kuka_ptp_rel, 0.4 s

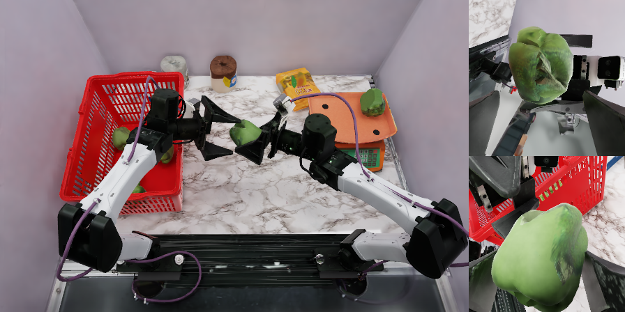R joints 37 72 50 16 -27 20, 269 9 288, 43 90 -9, 81 -43 -40, 87. L joints -18 76 63 -18 51 -84, 272 53 307, 26 -91 -33, 39 -21 89, 97. Camera -159 45 959, 49 0 -87, 0 -100 0

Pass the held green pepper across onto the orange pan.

R: PTP_REL {A1 -18.09, A2 -0.72, A3 2.68, A4 -11.81, A5 -7.28, A6 -12.26}
R: GRIP(48.4)
L: PTP_REL {A1 3.42, A2 11.59, A3 34.05, A4 -31.59, A5 -11.31, A6 16.80}
L: GRIP(104.0)
